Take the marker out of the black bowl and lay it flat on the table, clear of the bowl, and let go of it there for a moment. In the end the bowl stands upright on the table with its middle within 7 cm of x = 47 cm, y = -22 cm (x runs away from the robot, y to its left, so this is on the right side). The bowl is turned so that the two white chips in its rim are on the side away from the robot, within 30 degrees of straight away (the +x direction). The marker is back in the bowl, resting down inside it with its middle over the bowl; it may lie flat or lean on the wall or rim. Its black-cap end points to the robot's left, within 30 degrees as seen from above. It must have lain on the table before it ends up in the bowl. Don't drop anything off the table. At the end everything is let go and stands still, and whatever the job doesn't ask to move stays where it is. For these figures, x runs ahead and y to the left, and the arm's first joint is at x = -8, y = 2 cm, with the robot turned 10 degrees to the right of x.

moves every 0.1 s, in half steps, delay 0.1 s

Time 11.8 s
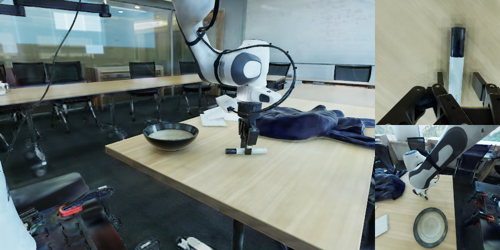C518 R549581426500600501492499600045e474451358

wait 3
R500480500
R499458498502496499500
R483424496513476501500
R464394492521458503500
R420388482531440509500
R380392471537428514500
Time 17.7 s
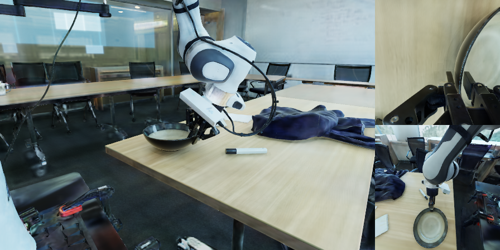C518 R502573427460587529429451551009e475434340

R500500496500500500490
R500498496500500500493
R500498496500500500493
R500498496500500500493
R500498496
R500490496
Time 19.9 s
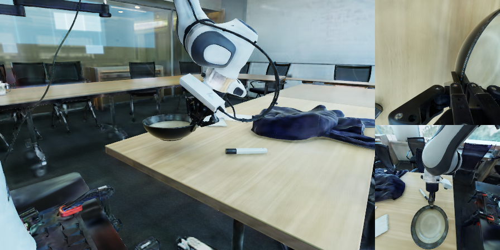C518 R501562426460587529430451551007e470429336

R500508500
R503506501
R504504502
R505504504
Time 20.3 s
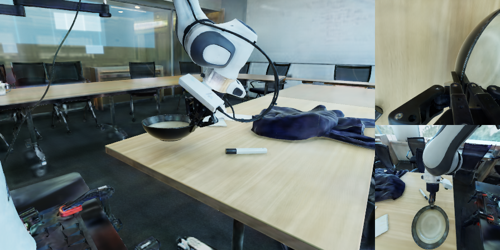C518 R501563426460587529430451551007e470429336

R505504504
R514504500500492500493
R524504497500484500493
R542504492500468500493
R556504488503454501493
R574506487504436502493
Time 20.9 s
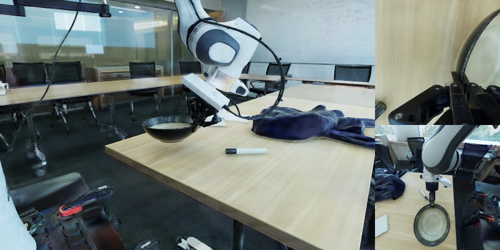C518 R506562423458588520421453540007e473431337

R583508486505422504493
R585512489505414504493
R584516495503410505493
R577518499504408507493
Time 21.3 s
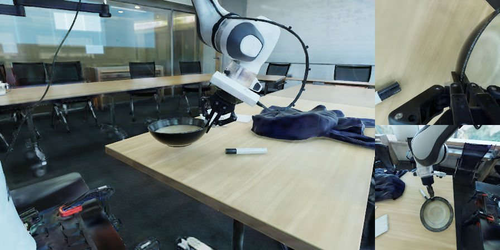C518 R516561418453588503412453510007e479438339

R571520500504406507493
R560520502504406507493
R553520502501406506493
R546518502501406506493
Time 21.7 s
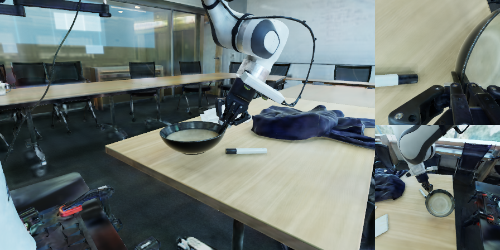C518 R526561415456588482417453470007e484448344

R539518499501404506493
R535516492501404506493
R530516488500404507493
R525514480500404507493
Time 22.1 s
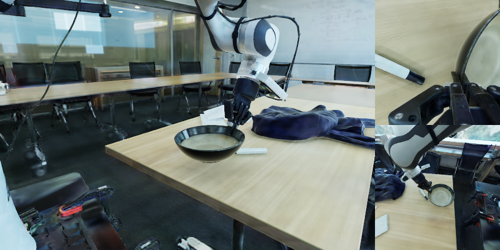C518 R533562413470588464439453436007e485454350

R521512473498404508493
R518510465498404508493
R515510455497402507493
R514508444499400506493
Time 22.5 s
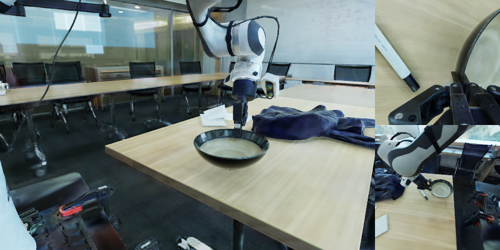C518 R538563410488588453474452416007e483453351

R511502434499400506493
R510500423499400506493
R510498414498400504493
R510506404498400504493
